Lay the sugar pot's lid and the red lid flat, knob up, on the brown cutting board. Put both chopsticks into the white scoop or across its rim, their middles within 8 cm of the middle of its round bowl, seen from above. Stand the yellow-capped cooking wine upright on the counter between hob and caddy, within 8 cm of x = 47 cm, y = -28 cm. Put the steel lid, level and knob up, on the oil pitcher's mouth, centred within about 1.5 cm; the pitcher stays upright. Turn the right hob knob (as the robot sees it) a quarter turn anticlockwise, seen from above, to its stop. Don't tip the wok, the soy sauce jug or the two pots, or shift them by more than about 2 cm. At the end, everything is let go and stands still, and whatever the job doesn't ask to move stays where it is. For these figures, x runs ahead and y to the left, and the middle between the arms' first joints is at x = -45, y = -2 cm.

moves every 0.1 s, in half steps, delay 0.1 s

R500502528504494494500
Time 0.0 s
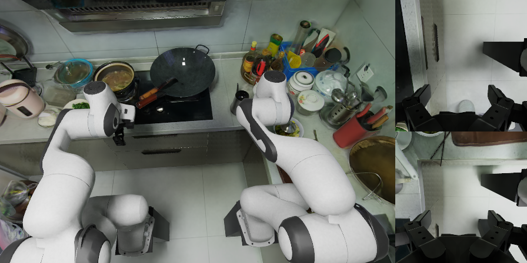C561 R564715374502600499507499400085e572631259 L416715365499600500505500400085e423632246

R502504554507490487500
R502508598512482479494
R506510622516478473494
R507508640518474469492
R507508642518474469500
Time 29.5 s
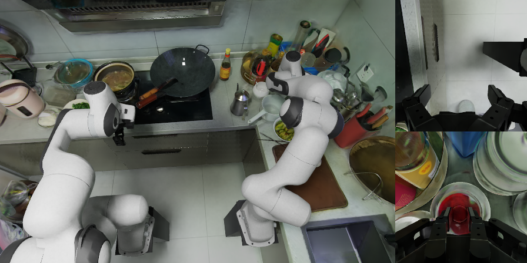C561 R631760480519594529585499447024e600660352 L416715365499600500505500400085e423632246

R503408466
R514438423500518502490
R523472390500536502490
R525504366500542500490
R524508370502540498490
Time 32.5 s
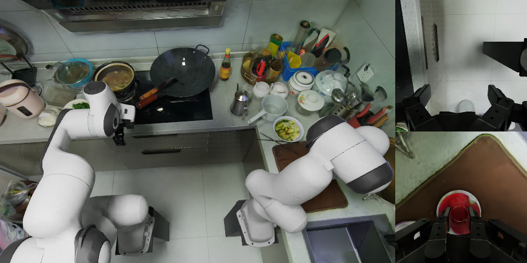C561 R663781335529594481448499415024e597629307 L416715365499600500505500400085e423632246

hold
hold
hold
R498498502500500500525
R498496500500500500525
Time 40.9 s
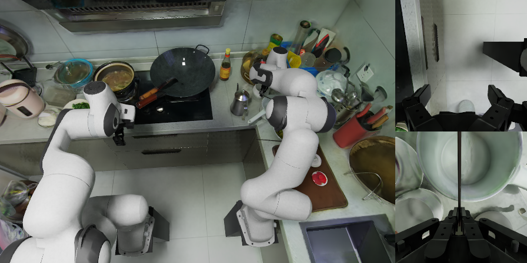C561 R597762458499600499447499415004e585650350 L416715365499600500505500400085e423632246

R502504502
R500504502
R500502502
hold
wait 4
R500500502500500500515
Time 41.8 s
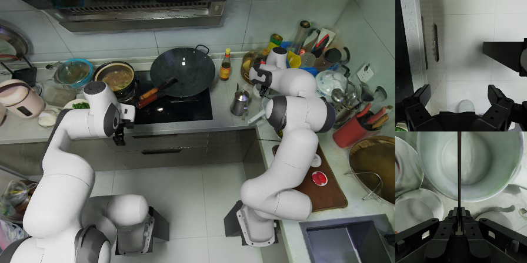C561 R597762458500600499447500415004e584650350 L416715365499600500505500400085e423632246

R500498502500500500515
R500498500500500500514
R500498498500500500505
hold
hold
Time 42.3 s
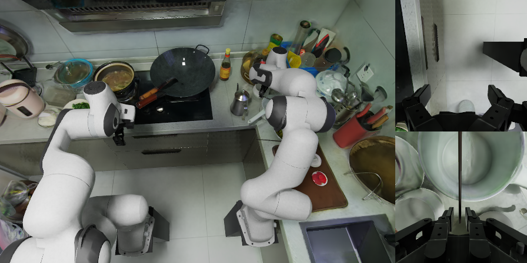C561 R597762459500600500447500415019e584649349 L416715365499600500505500400085e423632246

R500476498
R500454496
R500454454500490500500
R501472414500482502500
R502502377500478502500
R504508375502478502500
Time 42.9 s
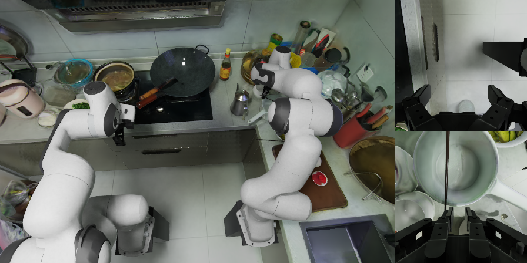C561 R598754444501600499457499410019e582640338 L416715365499600500505500400085e423632246

R500510376502478502500
R500510376502476502500
R502508375502476502500
R500510376502476502500
R501512382502478500500
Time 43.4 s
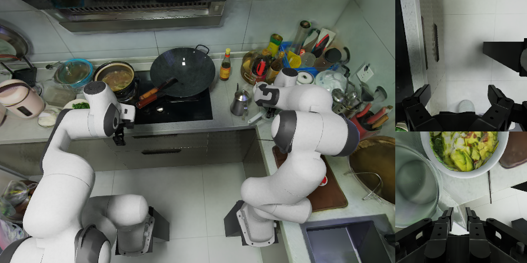C561 R599757412500600499477499403019e578629319 L416715365499600500505500400085e423632246

R501516390502478500500
R500538430502486500500
R501560464
R502562494
R502548502
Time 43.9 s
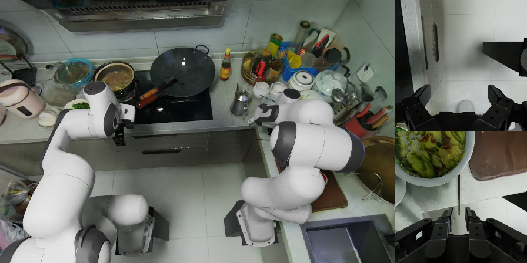C561 R599768395500600499487499401019e575626311 L416715365499600500505500400085e423632246

R504516504
R500502504
hold
hold
hold
